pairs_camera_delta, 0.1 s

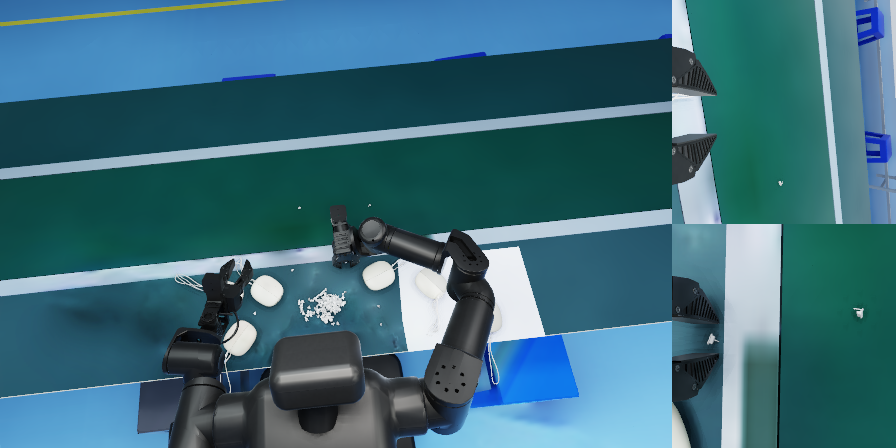R 32 132 1300, 2 38 93, 99 -12 3, 29. L -297 125 1201, 5 -55 84, 100 5 -2, 37. Camera 1270, -2 -37 -93

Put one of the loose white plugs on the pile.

R: position x=+0 y=+0 z=+3 rotation rx=+0.0 ry=+0.3 rz=-0.2 grip=-29 | L: position x=+2 y=+14 z=-5 rotation rx=-8.2 ry=-1.0 rz=+0.4 grip=-9
